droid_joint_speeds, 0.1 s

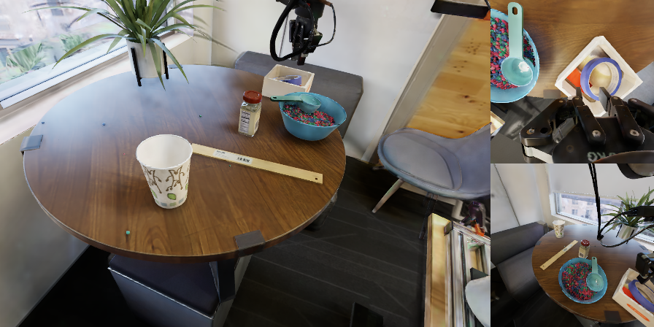R joints -22 32 2 -68 -2 100 107, 672 -251 125, 0 0 -100, 79 -61 0, 33. Camera 422 506 390, 33 -67 -66, -85 -52 10

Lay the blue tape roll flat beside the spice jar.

[0.00, 0.02, -0.01, -0.23, 0.00, 0.24, 0.00, 0.62]
